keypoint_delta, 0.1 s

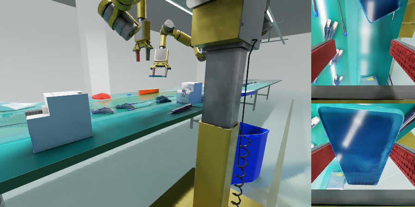R 26 14 926, -11 91 -39, 97 0 -25, 79. L -76 -78 811, 0 100 1, 71 1 -70, 80. Camera 239, 0 22 98, 100 0 0

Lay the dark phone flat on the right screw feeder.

R563519577519495487477493494 L500500500503500497497500503
